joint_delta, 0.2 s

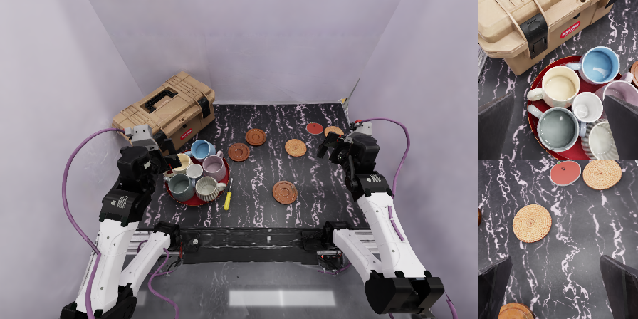R joints 1 48 44 -22 7 14, 294 -316 219, 90 -12 -42, -20 -97 -16, 91. L joints -12 38 57 -41 -20 -11, 235 304 287, 92 15 -36, 18 -98 6, 92. Camera -126 23 852, 51 2 -86, 0 -100 -3

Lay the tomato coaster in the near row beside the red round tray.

R448661545585396428500
